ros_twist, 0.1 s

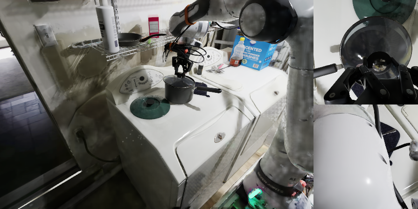R 615 -97 164, -1 13 -99, 100 10 0, 55. Camera 2 512 570, 66 -47 -59, -59 -81 -1

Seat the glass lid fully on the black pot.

twist: {linear: {x: 0.003, y: -0.018, z: 0.053}, angular: {x: -0.23, y: 0.01, z: -0.01}}
gripper: {position: 0.015}
